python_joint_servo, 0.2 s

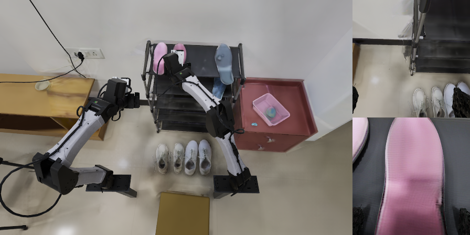R joints 34 135 128 -31 30 21, 572 -29 356, 84 -3 -54, -4 -100 0, 89. L joints -23 75 68 -40 -13 -15, 352 201 387, 70 -6 -71, -6 -100 1, 90. Camera -143 -46 1118, 47 3 -88, 1 -100 -2
right.servo_j([0.590, 2.358, 2.233, -0.537, 0.517, 0.368])
right.gripper.move(0.089)
left.servo_j([-0.404, 1.311, 1.191, -0.697, -0.226, -0.264])
left.gripper.move(0.090)

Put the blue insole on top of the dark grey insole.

right.servo_j([0.602, 2.327, 2.209, -0.527, 0.540, 0.387])
right.gripper.move(0.090)
